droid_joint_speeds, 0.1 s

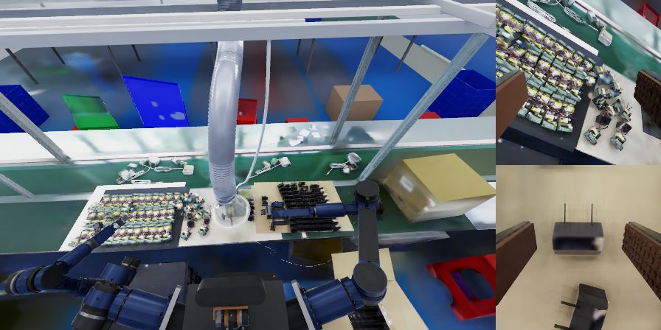R joints -6 55 -102 -114 -69 -91, 483 -189 56, 34 0 -94, 0 -100 0, 63. L joints -99 -80 -148 112 -130 158, 320 529 366, 79 0 -61, 31 -86 40, 75. Camera -82 -44 1189, 65 -1 -76, -4 -100 -2

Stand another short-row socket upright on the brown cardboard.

[0.15, -0.06, -0.06, 0.15, -0.05, -0.03, 0.15, 0.00, 0.00, 0.00, 0.00, 0.00, 0.00, 0.01]
